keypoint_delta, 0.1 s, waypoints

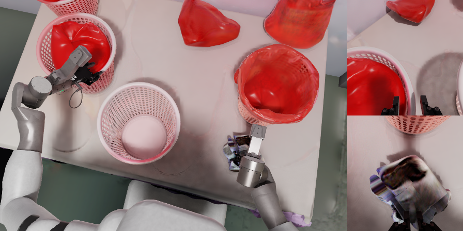R 272 1219 188, 14 94 32, 95 -3 -32, 10. L -277 1044 475, 49 67 56, 64 17 -75, 34. Camera 1355, 0 96 28, 100 0 0

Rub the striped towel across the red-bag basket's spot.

R369487505483496505467497520 L500500500502501497497499503
